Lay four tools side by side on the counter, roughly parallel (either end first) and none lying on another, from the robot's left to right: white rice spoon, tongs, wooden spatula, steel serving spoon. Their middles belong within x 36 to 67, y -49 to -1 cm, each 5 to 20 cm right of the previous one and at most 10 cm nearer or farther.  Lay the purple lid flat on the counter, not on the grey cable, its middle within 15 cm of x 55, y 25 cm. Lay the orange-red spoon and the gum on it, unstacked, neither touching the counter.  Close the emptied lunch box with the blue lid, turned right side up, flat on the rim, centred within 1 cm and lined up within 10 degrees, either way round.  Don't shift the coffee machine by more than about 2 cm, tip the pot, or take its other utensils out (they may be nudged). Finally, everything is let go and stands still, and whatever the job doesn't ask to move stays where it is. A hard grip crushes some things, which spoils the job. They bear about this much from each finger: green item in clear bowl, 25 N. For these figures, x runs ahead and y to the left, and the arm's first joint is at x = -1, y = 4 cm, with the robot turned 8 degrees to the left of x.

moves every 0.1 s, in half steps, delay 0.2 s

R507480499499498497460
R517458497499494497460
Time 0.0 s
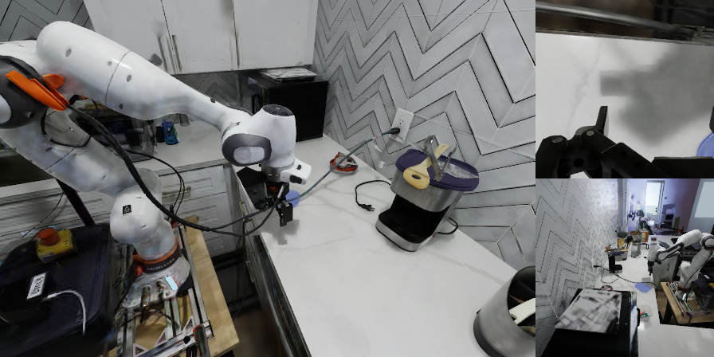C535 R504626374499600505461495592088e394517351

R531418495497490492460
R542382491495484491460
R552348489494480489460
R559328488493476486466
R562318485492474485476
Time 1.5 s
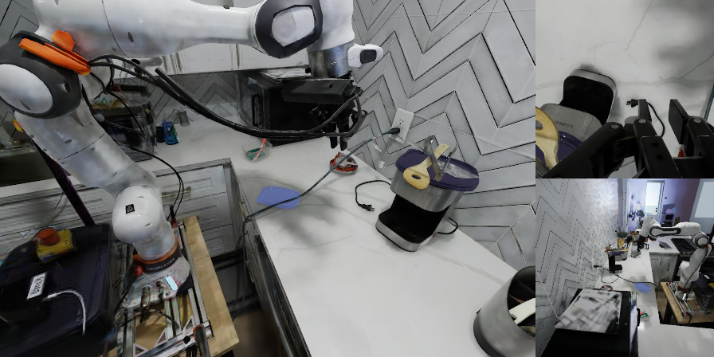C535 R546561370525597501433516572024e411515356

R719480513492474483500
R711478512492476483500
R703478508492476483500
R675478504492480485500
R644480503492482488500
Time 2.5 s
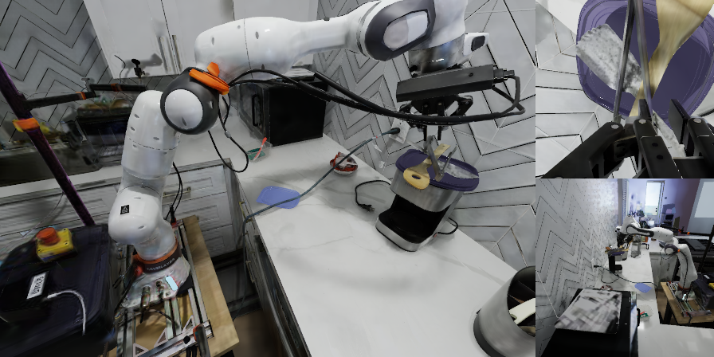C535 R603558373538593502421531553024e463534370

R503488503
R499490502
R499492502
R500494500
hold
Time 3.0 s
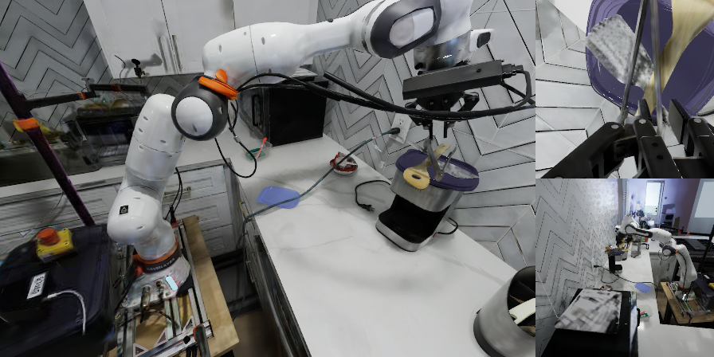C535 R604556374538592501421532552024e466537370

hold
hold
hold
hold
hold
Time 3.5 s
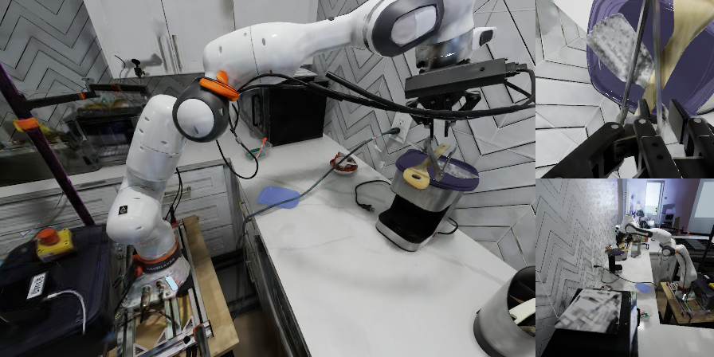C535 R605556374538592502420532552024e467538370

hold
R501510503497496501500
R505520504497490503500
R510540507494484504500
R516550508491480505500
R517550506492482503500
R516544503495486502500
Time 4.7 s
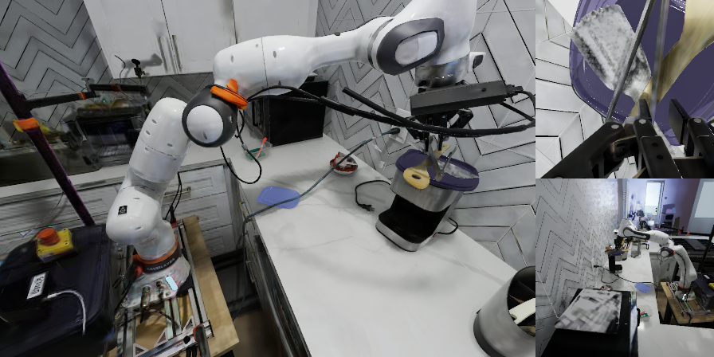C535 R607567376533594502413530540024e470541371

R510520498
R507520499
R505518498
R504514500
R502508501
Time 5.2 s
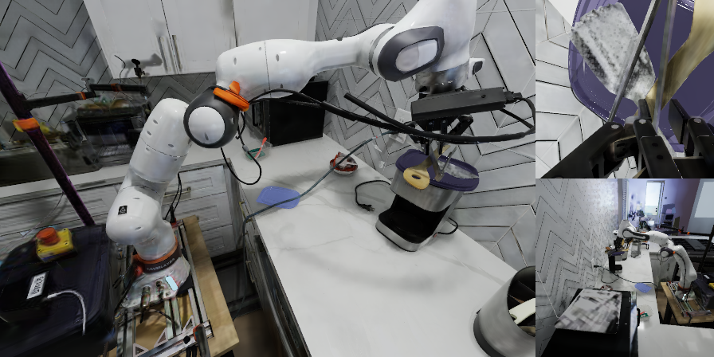C535 R608570375534594502413530540024e470542371

R502506501
hold
hold
R497504501
R492504498
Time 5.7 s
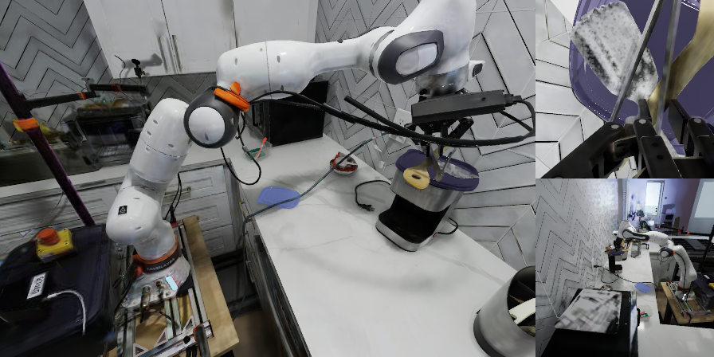C535 R610571375535594502414531540024e470541371

R490502498
R491502496
R494500495
R497500497
hold
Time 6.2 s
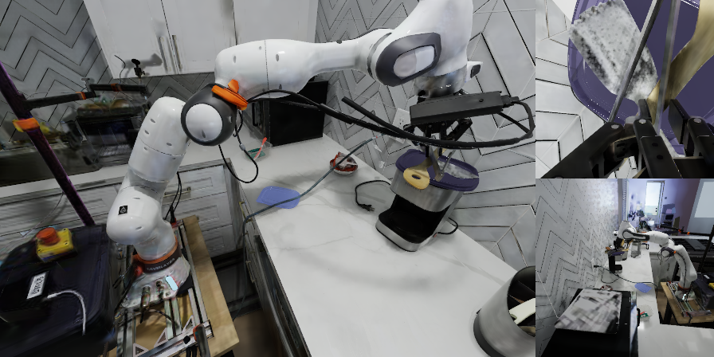C535 R609571376535594503414531539024e469540371

hold
hold
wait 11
R503500499500500500476
R503500499500500500476
R503500499500500500479
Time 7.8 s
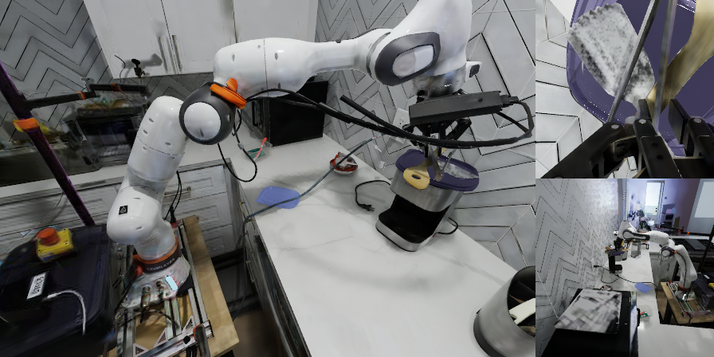C535 R608571375535594502414531539021e468540371

R503500499500500500489
R503500499500500500494
R503500499499500502495
R501500498499500502495
hold
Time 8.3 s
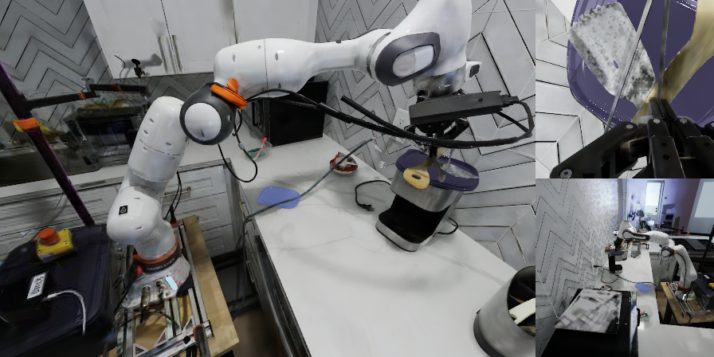C535 R609571376535594502414532539005e469540371

R495500497
R494500499
R494500499
R496500500
hold
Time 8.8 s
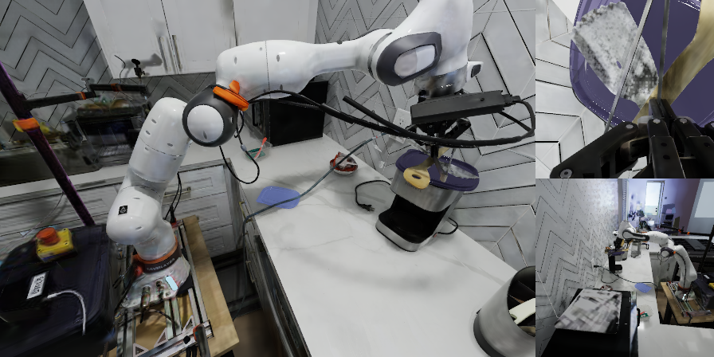C535 R609571375535594502413531539005e470541371

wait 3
R496484500501500498495
R493468501
R481440498503500495495
R469414495503502493495
R442426486506504496495
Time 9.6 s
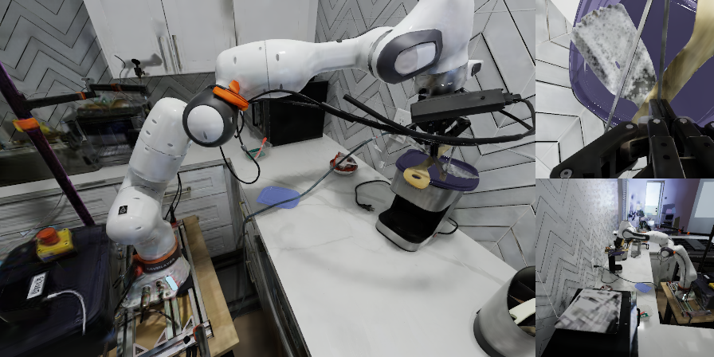C535 R608569375535594502413532539005e468540371

R415444478507508499495
R398468473508510502495
R384492470509512504495
R379506475511512505495
R375514475512514503495
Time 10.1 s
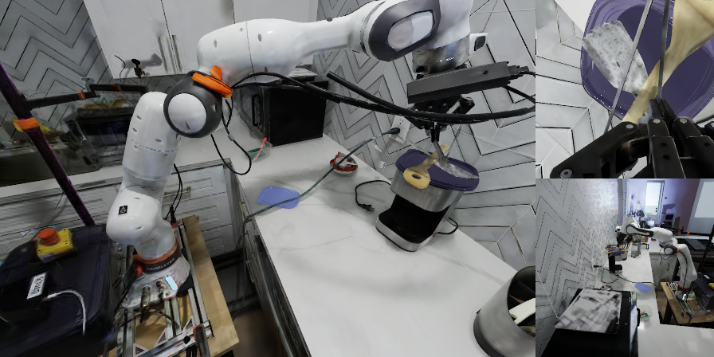C535 R599557371536593502415532543005e460532369

R399516484510510502495
R399516484511510501495
R398516483509510500495
R391516478509512500495
R410514485508510497495
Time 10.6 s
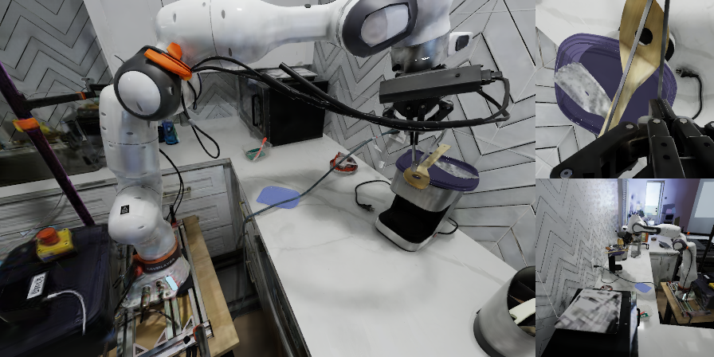C535 R583558366533594504417526550005e444522366

R407516486510510498495
R404520484510510498495
R397526481512512499495
R416522485510510498495
R416532485511510496495
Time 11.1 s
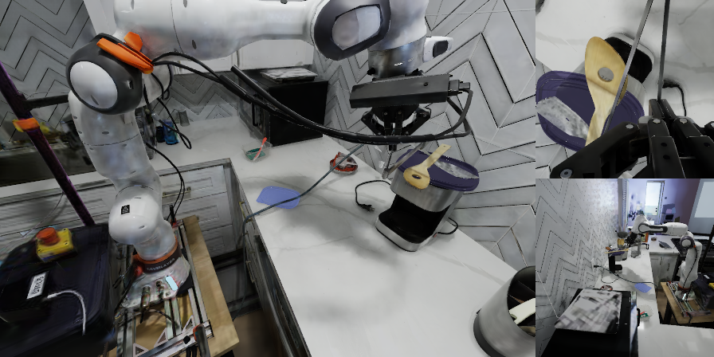C535 R569560361530595506420522556005e430517362

R416542485511512496495
R409554482512516499495
R427544486510512498495
R433554489510512498495
R439564489511514496495
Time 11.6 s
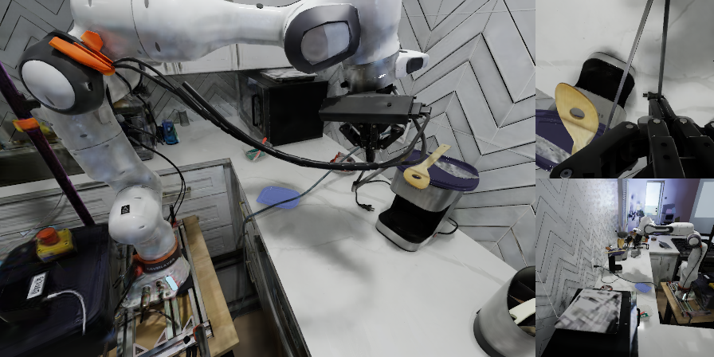C535 R555565357528596509423516562005e418515358

R439580489510516498495
R451566491508512497495
R459572494508512497495
R466578497509512495495
R468590498511514496495
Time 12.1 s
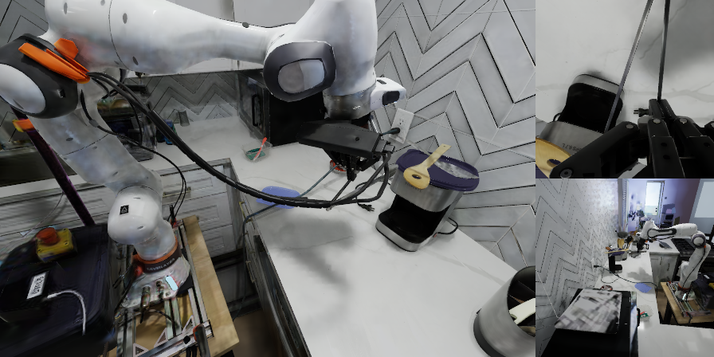C535 R547577355526596512428511568005e410515355

R473572501509512495495
R477574502511512496495
R482578505511512496495
R484588506513514495495
R488570508511512494495
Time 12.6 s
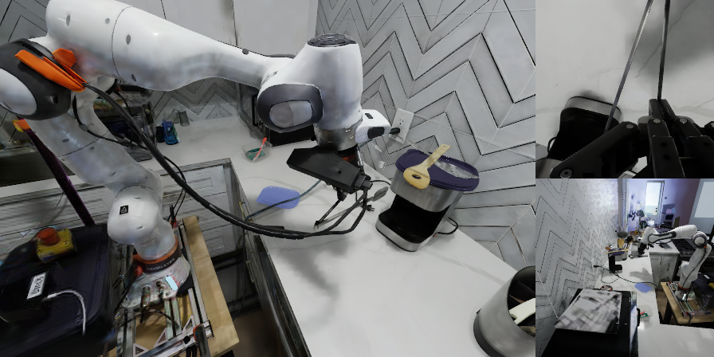C535 R544591353525596512432508572005e409515354

R490576507511512496495
R492580507512514497495
R493594506512514497495
R496576505510512498495
R496580505508510497495
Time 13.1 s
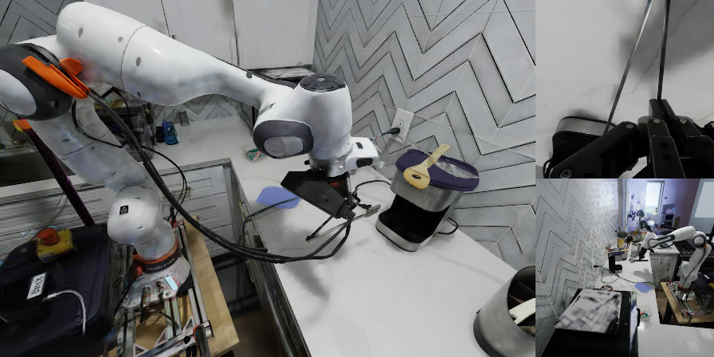C535 R542605353524596516436504577005e410515354

R498582508508510497495
R498584508509508495495
R497588505507506494495
R498584504504504495495
R499574502504502495495
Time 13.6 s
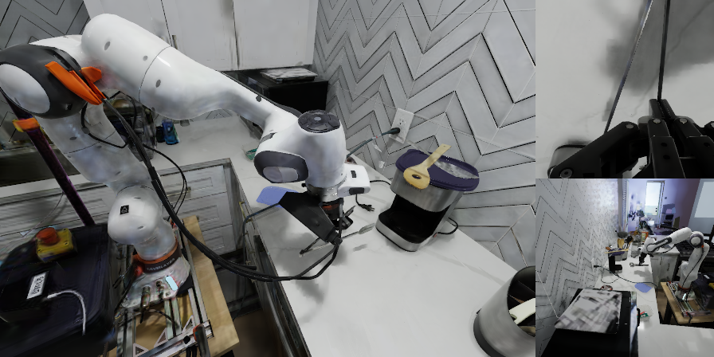C535 R541618354524596517441500580005e415515355

R501562503503502495495
R501550503503500495495
R501540503501500494495
R499534502502500492495
R499522502502500492495
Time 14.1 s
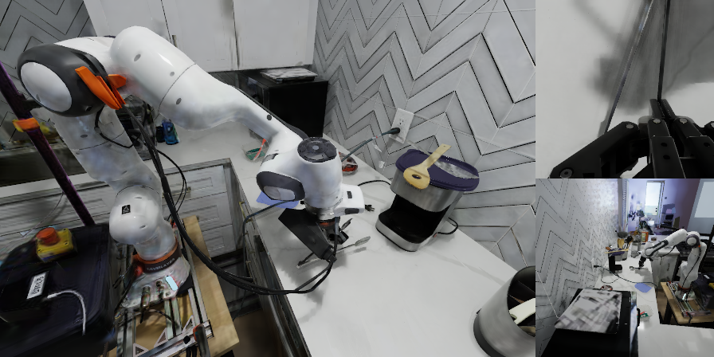C535 R541631354523596518442498581005e422515357

R497520501501500494495
R496520500501500494495
R496522500501500494495
R496518500501502494495
R496518500501502494495
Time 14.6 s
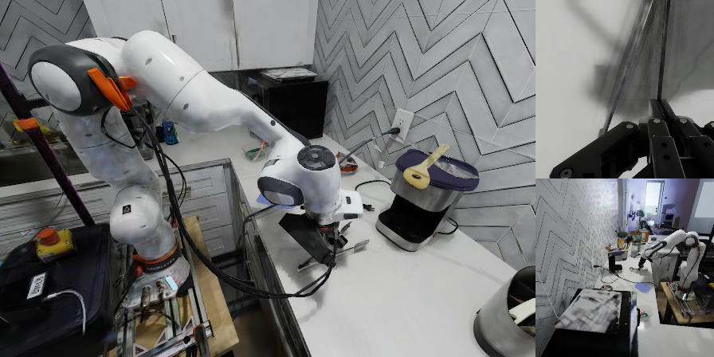C535 R542634354523596519441498581005e424516358

R497518501501500494495
R497514501501500494517
R496512498501500494517
R496508498501502494516
R496508500501502494507
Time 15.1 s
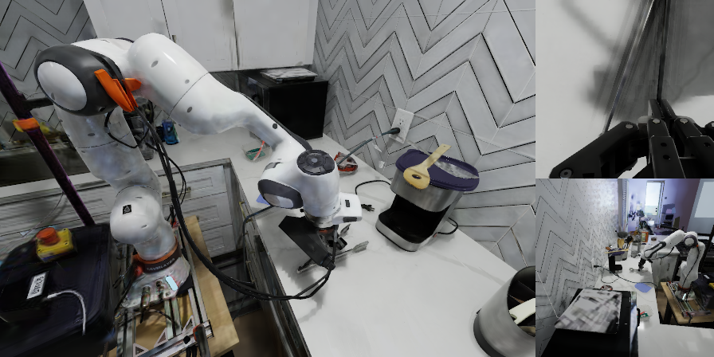C535 R542636354523595519441498581015e426516358

R496508500501500494500
R494508499
R493508501
R493504501
R495500502
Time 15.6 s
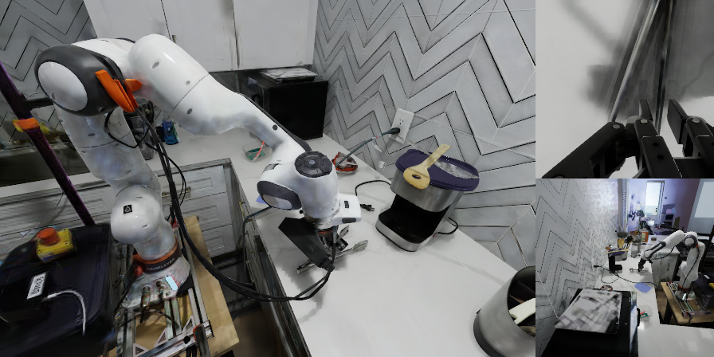C535 R542637354525595519442499581022e426516358

R497496501
R497494501
R499492502
R499494502
R497496501
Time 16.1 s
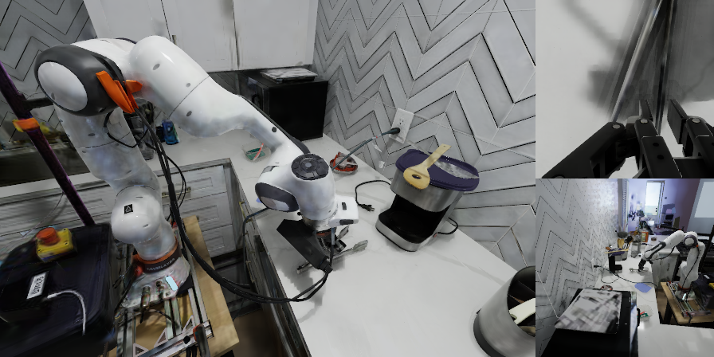C535 R542638354526595519442500581022e426516358

hold
hold
hold
hold
hold
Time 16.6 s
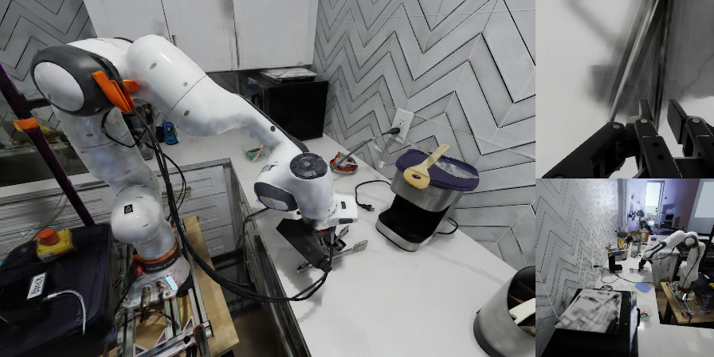C535 R541637354526595519442500581022e423516357

R495484496
R492468494
R484430488499500502512
R476396485499502502512
R484352488497502503510
R495322496495502502500
R505304503491502500500
R514302504488502501500
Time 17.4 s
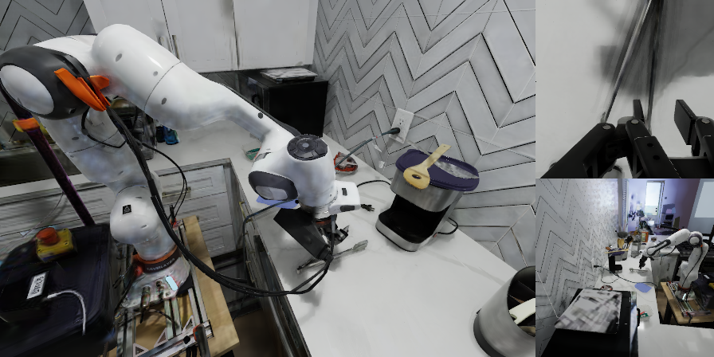C535 R540620353527594519440501580034e413515354

R521308503487502505500
R526314501484502506500
R551326504482504505500
R574336508482504505500
R611364516481504507500
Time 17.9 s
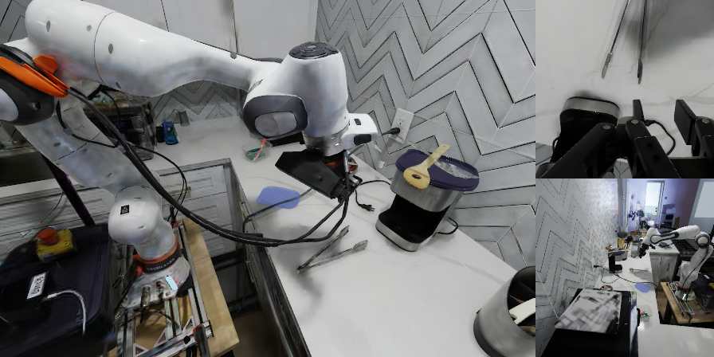C535 R542582356529594516437506578034e405515353

R647390524479504508500
R683432534478504510500
R705466542478504510500
R710490547482504509500
R705500547485504508500
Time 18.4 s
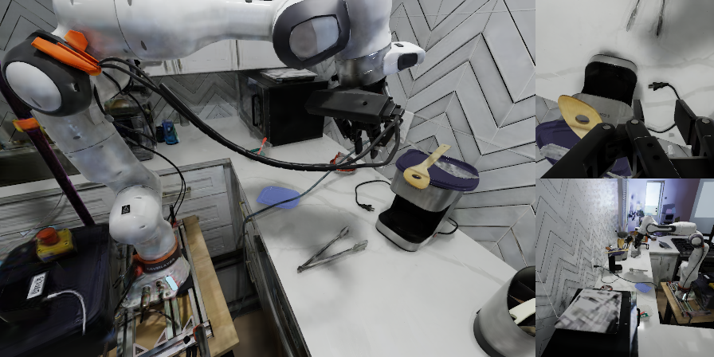C535 R558560360531595510436513576034e419516358

R676504538488504508500
R648504527489502506500
R610504516491502505500
R582502509493502506500
R553504505496502505500
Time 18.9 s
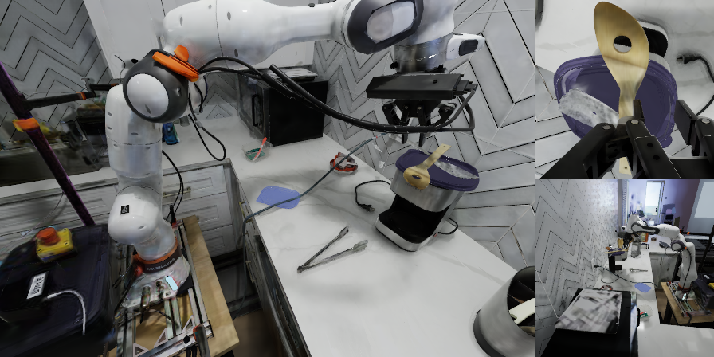C535 R588558368529596504436517575034e451526367

R534506503
R522510501
R513514501
R508516502
R508518502
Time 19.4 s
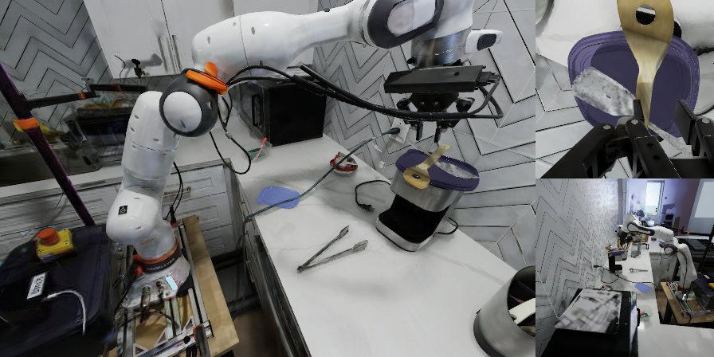C535 R595556368529596501436519574034e463534368

R508516502
R508510502
R504504502
hold
R497496503
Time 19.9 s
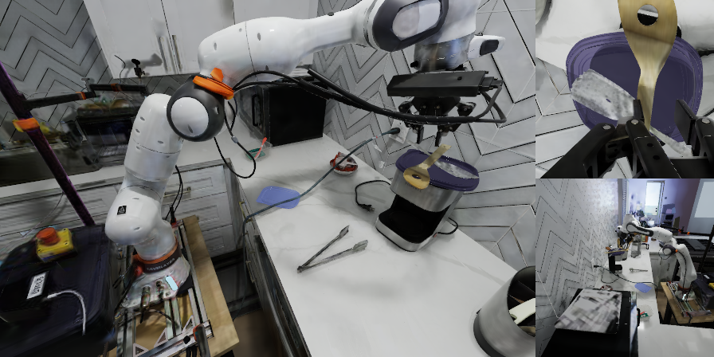C535 R596559368527596501435517574034e465536368

R497496503
R496498500
hold
hold
hold
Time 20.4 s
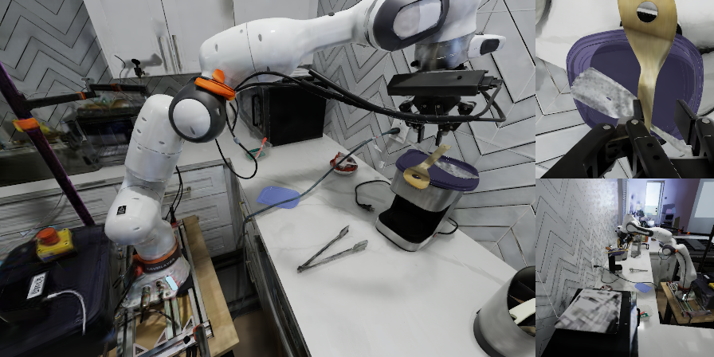C535 R596559369527596501436517575034e466537368

hold
hold
hold
hold
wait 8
R503500503
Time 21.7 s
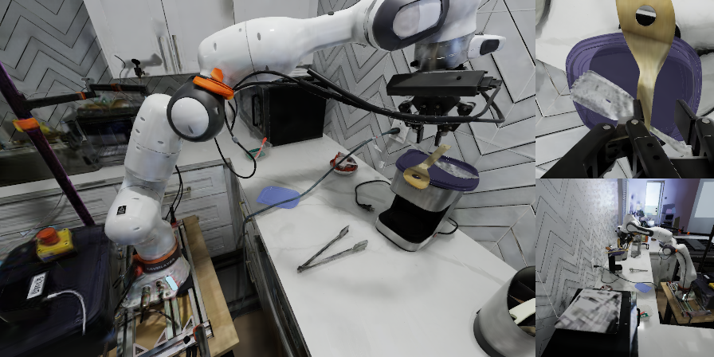C535 R596559368527596501436517575034e465536368

R503500503
hold
hold
hold
hold
R503500497
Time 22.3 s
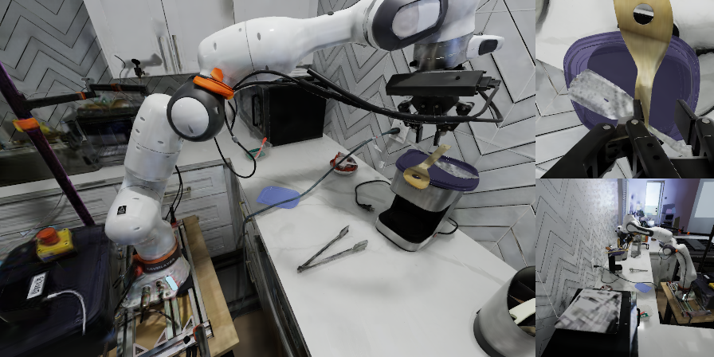C535 R596559369527596501436517575034e465536368

R511510496
R519520498
R530540496
R539552496498502499500
R541554497
R534552498
R528544497500502500500
R519536498
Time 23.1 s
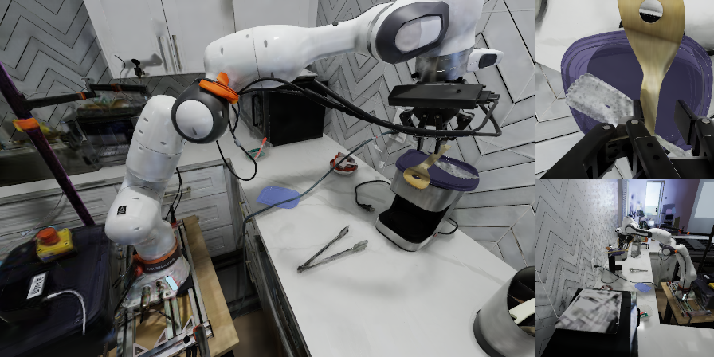C535 R599566369526597500436517575034e467538369

R516530499
R513526500502502501500
R511524501
R511522501
R511518501500502500500
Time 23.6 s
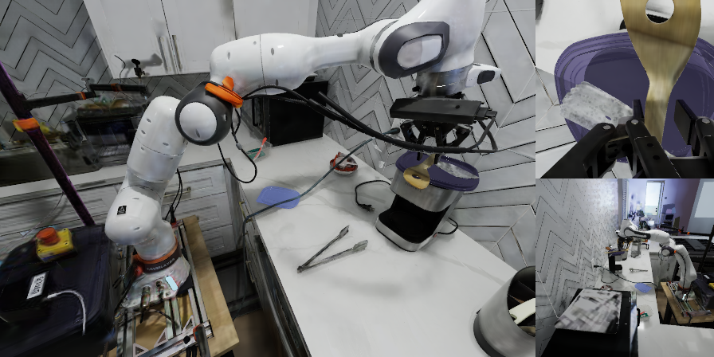C535 R601572368525597500436516575034e468539369

R509516500
R509516500500502500500
R511512501
R511508501
R511506501
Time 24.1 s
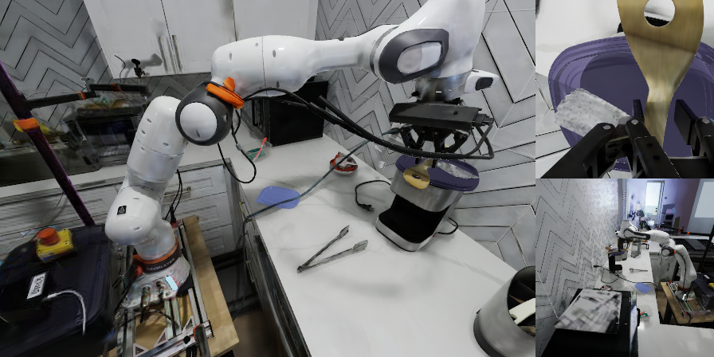C535 R601574368524597501436515575034e468539369

R511504501
R511504501
R512504499
R511504501
R509504500
R507502499
R504498500
